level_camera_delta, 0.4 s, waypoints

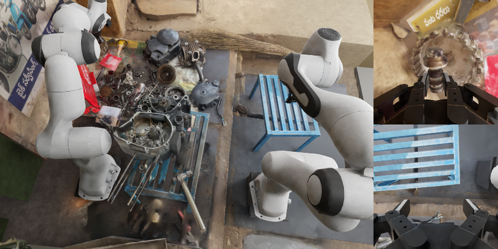R 439 901 571, -1 100 0, -10 0 -100, 85. L -516 1141 1042, -38 93 2, 77 32 -55, 23. Camera 1219, 2 91 42, 100 -2 0

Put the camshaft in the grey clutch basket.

L497516502503500504477
